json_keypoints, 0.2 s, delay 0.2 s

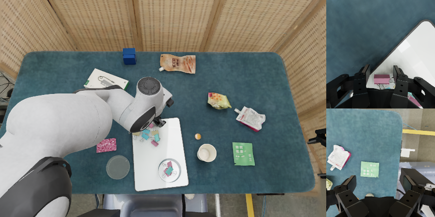R 299 -485 302, 0 0 -100, -100 -8 0, 85. L 484 8 26, -1 -2 -100, -65 -76 2, 43. Camera 218 -25 869, 36 -1 -93, 3 -100 2
{"right": {"points": [298.9, -486.0, 422.4, 351.0, -481.2, 302.3, 246.4, -489.6, 302.5]}, "left": {"points": [485.7, 9.9, 146.4, 463.5, -15.9, 27.1, 504.5, 32.0, 25.8]}}

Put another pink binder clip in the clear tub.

{"right": {"points": [298.8, -485.8, 422.6, 351.0, -481.1, 302.5, 246.3, -489.5, 302.6]}, "left": {"points": [473.5, 17.4, 147.1, 453.3, -6.4, 27.0, 494.4, 41.6, 27.2]}}
